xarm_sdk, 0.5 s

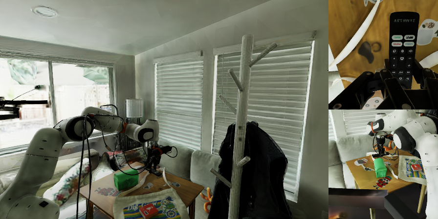R 667 85 61, 1 1 -100, -100 0 -1, 38. Camera -34 -735 609, 70 71 -13, 71 -70 0
arm.set_servo_cartesian([667.1, 85.4, 61.1, -179.6, 0.4, -90.0])
arm.set_gripper_position(369)

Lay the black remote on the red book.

arm.set_servo_cartesian([619.5, 7.2, 68.7, -180.0, 0.2, -89.1])
arm.set_gripper_position(0)
